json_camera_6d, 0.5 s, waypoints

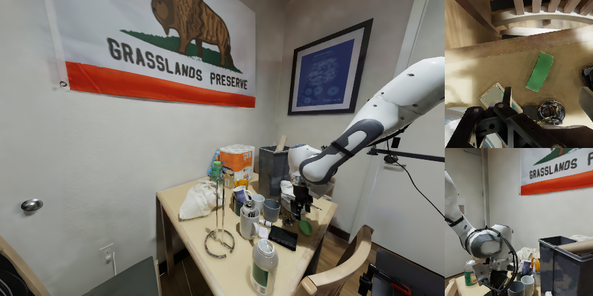R 393 328 621, 16 98 12, -86 20 -48, 79. Camera 533, 1 -98 -21
{"arm": {"position": [0.393, 0.328, 0.621], "rotation": [0.490, 0.030, -0.871, -0.857, 0.198, -0.475], "gripper": 0.079}}

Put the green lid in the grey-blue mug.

{"arm": {"position": [0.403, 0.318, 0.609], "rotation": [0.145, 0.203, -0.968, -0.989, 0.017, -0.144], "gripper": 0.078}}
